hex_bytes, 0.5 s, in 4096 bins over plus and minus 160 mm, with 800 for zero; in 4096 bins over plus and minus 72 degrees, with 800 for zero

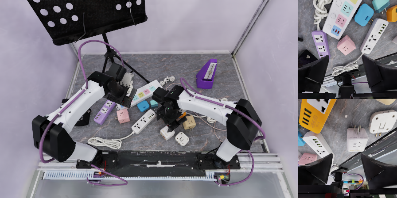R 58 758 278, 2 100 0, 60 -1 -80, 80. L -161 694 374, 15 95 29, 90 0 -44, 88. Camera 850, -3 87 49, 100 3 0

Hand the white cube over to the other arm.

85492A80B8017EA8001BB800800800800800800021
